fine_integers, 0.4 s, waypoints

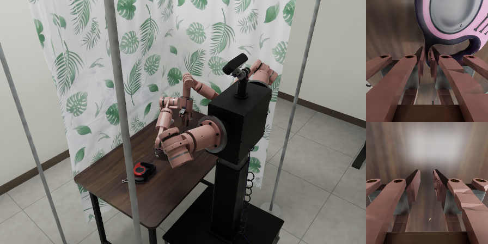R 408 -204 98, 0 6 -100, 100 5 0, 22. L 370 -11 89, 0 -23 -97, 100 1 0, 7. Camera -590 1210 1295, 48 -67 -56, -81 -58 0
40847,-20417,9761,-21316,-22523,-615,2162,36961,-1134,8879,20826,21101,-2506,747

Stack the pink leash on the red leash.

40871,-20401,9770,-21322,-22526,-636,2330,37232,464,14296,20764,21178,-2573,0
